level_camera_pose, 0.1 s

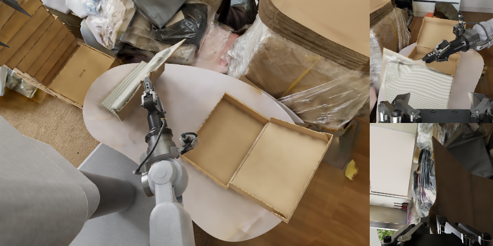R -108 582 316, -24 10 96, 21 98 -5, 10. L -376 427 352, 78 57 -25, -30 -2 -96, 88. Camera 850, 0 96 30, 100 0 0
R473646329476510596521598495010 L406607338578557475470498404088

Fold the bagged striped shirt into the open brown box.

R478636330476498597509600505000 L406607338578557475470498405088
